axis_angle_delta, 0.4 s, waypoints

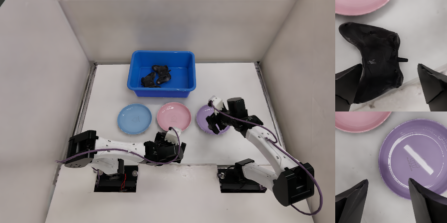R 240 -171 124, 47 52 -71, 74 -67 0, 64. L 115 42 67, 65 -31 -70, -41 -91 2, 94. Camera -175 39 967, 49 2 -87, 3 -100 -1

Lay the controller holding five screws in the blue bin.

right position: 0.0 0.0 0.0; rotation: -0.74 0.22 -0.63 0.5; gripper: 6.5
left position: -0.2 1.0 -4.0; rotation: 0.94 0.24 -0.23 2.8; gripper: 9.4
